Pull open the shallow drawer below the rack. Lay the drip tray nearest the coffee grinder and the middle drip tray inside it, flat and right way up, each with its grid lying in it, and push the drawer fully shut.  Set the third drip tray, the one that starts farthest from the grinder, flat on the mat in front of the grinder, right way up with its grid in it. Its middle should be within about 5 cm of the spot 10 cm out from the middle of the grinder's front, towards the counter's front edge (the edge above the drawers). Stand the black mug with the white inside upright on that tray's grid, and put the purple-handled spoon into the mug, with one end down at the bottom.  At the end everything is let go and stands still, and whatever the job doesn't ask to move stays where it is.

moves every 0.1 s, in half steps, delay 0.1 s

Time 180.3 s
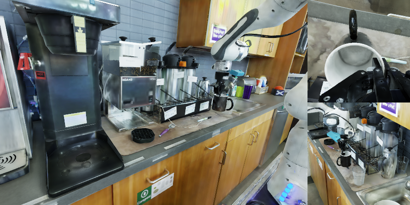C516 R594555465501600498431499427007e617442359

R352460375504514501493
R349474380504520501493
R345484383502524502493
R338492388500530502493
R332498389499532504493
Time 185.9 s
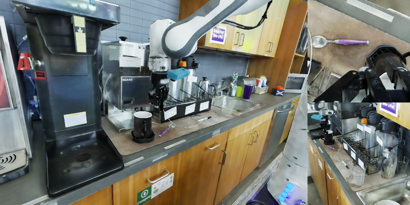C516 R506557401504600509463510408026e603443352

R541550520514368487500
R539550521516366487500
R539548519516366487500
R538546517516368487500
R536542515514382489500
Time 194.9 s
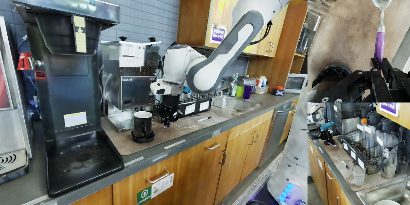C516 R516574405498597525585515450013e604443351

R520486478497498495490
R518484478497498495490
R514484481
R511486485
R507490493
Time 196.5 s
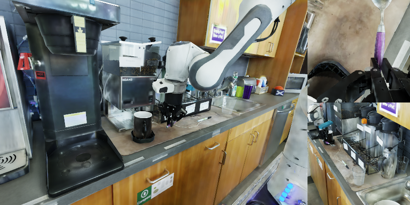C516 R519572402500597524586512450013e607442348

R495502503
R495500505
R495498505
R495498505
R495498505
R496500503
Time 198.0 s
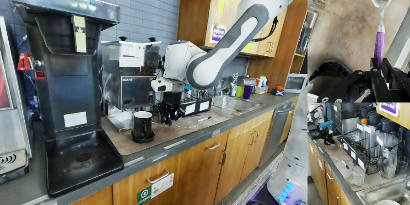C516 R516571402498598521584513448013e607442349

R418362470457532527490
R408340462453534530490
R401332457448538533490
R399334453446538536490
R395346458444544544490
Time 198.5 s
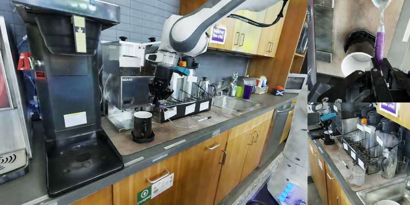C516 R496544400477597496563512423013e610442348

R393358465443548552490
R405396477447550560490
R416430489454552565490
R434470499466550562490
R456504503475548556490
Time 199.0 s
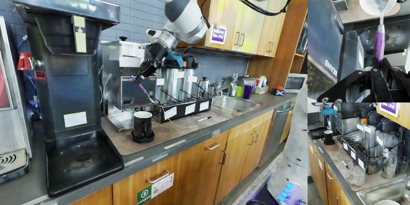C516 R478524398441578480535503406013e611442348

R484540499485532538490
R501564496494520520490
R511586494498508509490
R513598493
R513600493
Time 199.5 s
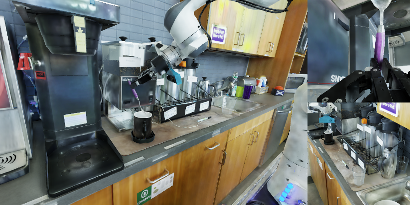C516 R474531400423562486517499401013e609442350

R513596493
R511580494
R509566492
R508552490
R508544488
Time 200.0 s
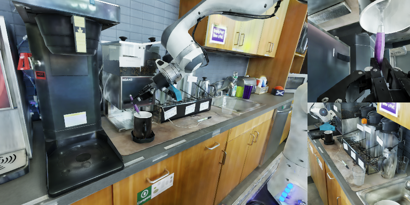C516 R476548400422561486517498401013e602443354

R508528488
R506516489
R506506489
R503500487
R503500487
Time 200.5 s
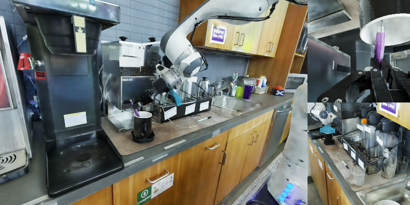C516 R476552401422562486517499401013e600444355

R503500487
R506502489
R506502491
R507500494
R507500494
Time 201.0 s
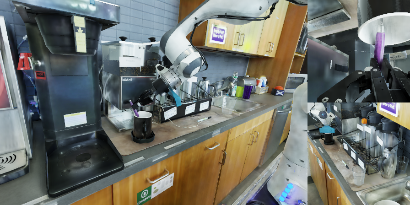C516 R476552400422561487517500401013e600444355

R507500496
R506500499
R504498499
hold
hold
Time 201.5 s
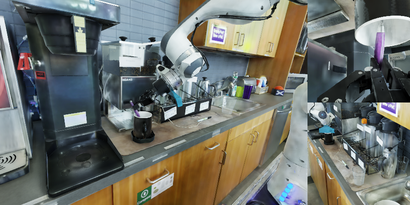C516 R477552399422562486517500401013e600444355

hold
R498498502
R498498502
R498498502
R498498502
R498498502
R498498500
R498498500500500500532
R498498500500500500532
R498498500500500500532
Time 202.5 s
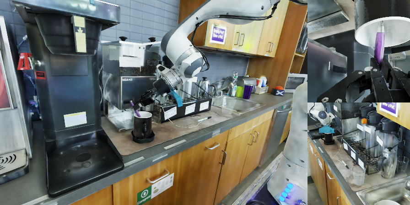C516 R477552399422562486517500401017e601444354

R498498500500500500523
R511488502500500500514
R522478506500500500505
R542460508
R561448508
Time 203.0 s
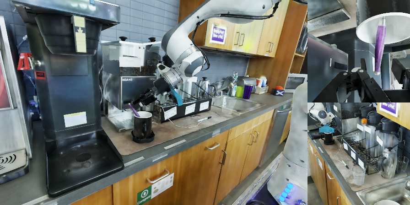C516 R478550400422561487516501401045e604443353

R579428506
R588414502
R591406496
R590406492
R575428489496496499500
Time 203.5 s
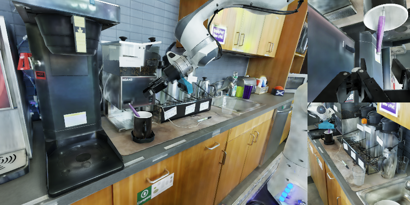C516 R490534404422561489515502401045e617441346

R558452486495496497500
R540480484495496497500
R525500485495496495500
R516510487495496495500
R512512489495496495500
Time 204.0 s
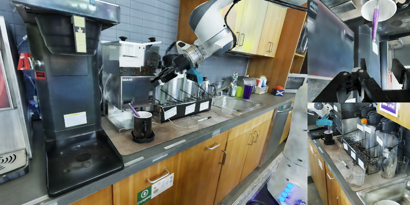C516 R496527404421561490515503401045e627442341

R509510492495496495500
R509508492495496497500
R507506494495496497500
R505504497
hold
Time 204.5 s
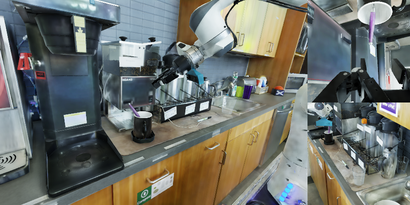C516 R497528403422562487516500401045e627442340

hold
hold
hold
hold
hold
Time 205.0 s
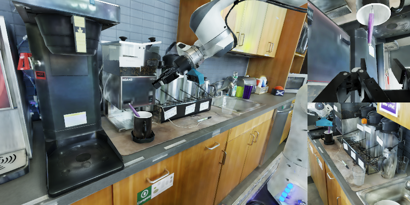C516 R497528402423562487517499401045e627442340

hold
hold
hold
hold
hold
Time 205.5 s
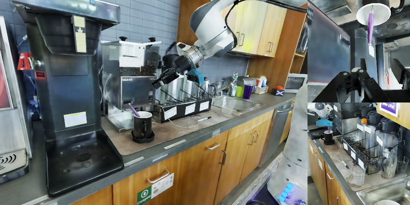C516 R497528402423562487517499401045e627442340

hold
hold
hold
hold
hold
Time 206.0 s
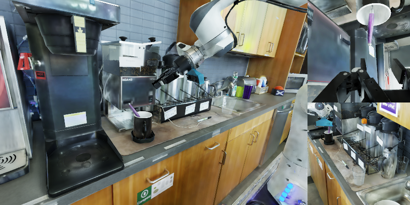C516 R497528403423562487517499401045e627442340

done
